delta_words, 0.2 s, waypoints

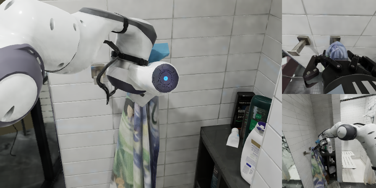R 8 450 935, -15 42 89, 99 0 17, 85. Camera 860, 0 48 88, 100 0 0

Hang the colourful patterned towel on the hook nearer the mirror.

R left 1 down 3 away 7 tipaway 0
